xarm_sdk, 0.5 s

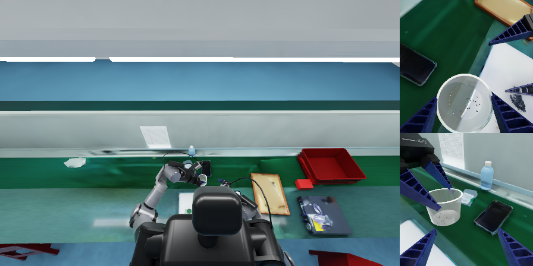R 365 -80 169, 73 62 -27, 65 -76 0, 85. L 399 1 174, 20 -71 -68, -84 -47 25, 71. Camera -73 32 1230, 64 -1 -76, -1 -100 1
right.set_servo_cartesian([365.3, -79.7, 169.4, -179.2, -74.3, 39.6])
right.set_gripper_position(700)
left.set_servo_cartesian([398.5, 1.1, 173.8, 159.9, -43.6, -46.5])
left.set_gripper_position(580)

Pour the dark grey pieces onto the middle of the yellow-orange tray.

right.set_servo_cartesian([355.0, -65.9, 162.4, -179.5, -75.0, 41.9])
right.set_gripper_position(699)
left.set_servo_cartesian([402.5, -28.1, 174.3, 159.8, -43.9, -47.4])
left.set_gripper_position(561)
